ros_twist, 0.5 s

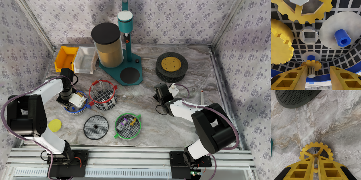R 343 -181 31, 64 1 -77, -54 -71 -46, 4. L 303 363 37, 6 30 -95, -95 30 3, 31. Camera -84 -49 877, 48 2 -88, 1 -100 -2

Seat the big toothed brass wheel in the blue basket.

right_twist: {linear: {x: 0.021, y: 0.180, z: 0.152}, angular: {x: 0.78, y: -0.14, z: 0.57}}
right_gripper: {position: 0.000}
left_twist: {linear: {x: -0.005, y: -0.103, z: 0.148}, angular: {x: -0.65, y: -0.05, z: 0.07}}
left_gripper: {position: 0.032}
